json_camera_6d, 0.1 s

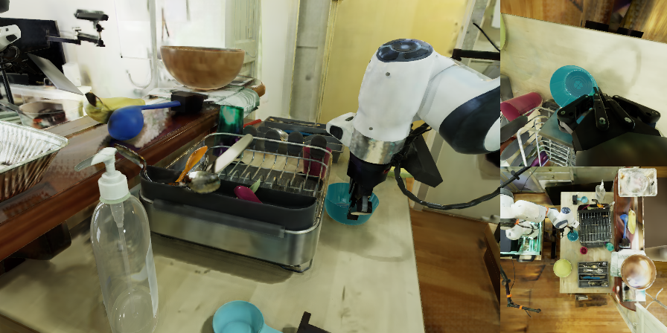R 215 99 661, 1 76 65, -16 64 -75, 4. Camera 407, 4 -90 -43
{"arm": {"position": [0.215, 0.099, 0.661], "rotation": [0.987, 0.099, -0.129, -0.162, 0.640, -0.751], "gripper": 0.004}}

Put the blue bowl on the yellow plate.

{"arm": {"position": [0.219, 0.093, 0.656], "rotation": [0.987, 0.095, -0.126, -0.157, 0.639, -0.753], "gripper": 0.000}}
